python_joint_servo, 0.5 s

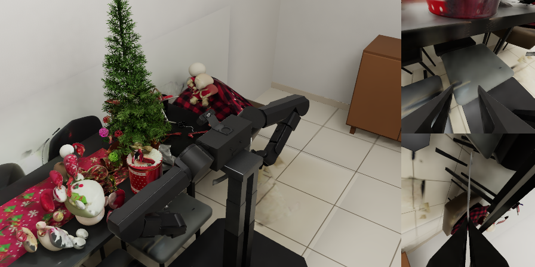R joints 56 77 46 -133 72 -5 74, 183 -316 700, 81 -8 -57, 55 45 71, 2. L joints 23 -78 -125 136 57 56 43, 238 269 688, 78 -37 -50, -42 -91 1, 47. Torso joints 152. Base. Camera -712 1194 2069, 51 -65 -56, -78 -62 0
right.servo_j([0.975, 1.343, 0.802, -2.327, 1.261, -0.092, 1.285])
right.gripper.move(0.002)
left.servo_j([0.402, -1.359, -2.173, 2.375, 0.991, 0.977, 0.745])
left.gripper.move(0.047)
torso.move(0.152)
base.move(0.000, 0.000, 0.000)

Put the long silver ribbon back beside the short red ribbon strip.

right.servo_j([1.123, 1.320, 0.793, -2.321, 1.959, 0.028, 1.336])
right.gripper.move(0.000)
